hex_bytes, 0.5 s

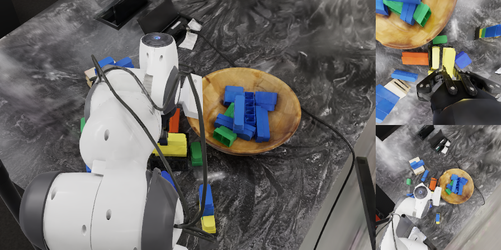R -67 941 736, 1 100 0, -2 0 -100, 25. Camera 1070, 0 77 64, 100 0 0

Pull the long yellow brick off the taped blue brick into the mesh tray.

7F97AD854800800800FFE
